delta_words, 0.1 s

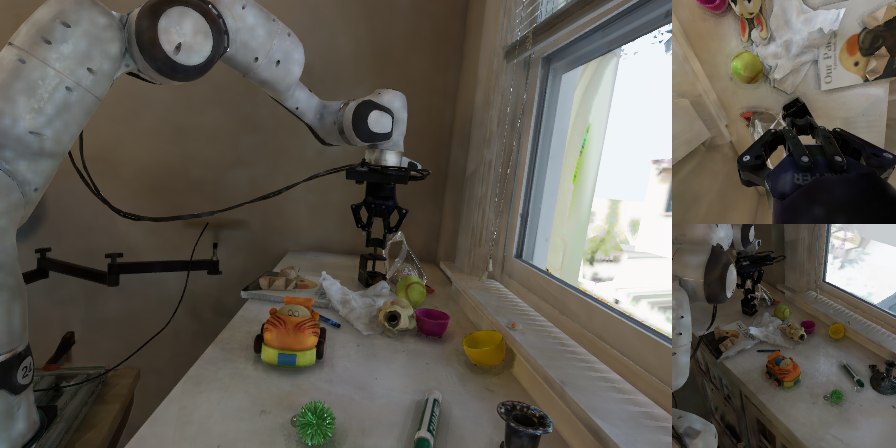R 110 163 888, 1 100 -1, -95 1 32, 35. Camera 266, 1 14 99, 100 -8 0

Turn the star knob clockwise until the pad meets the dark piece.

R left 3 away 3 cw 1 close 2
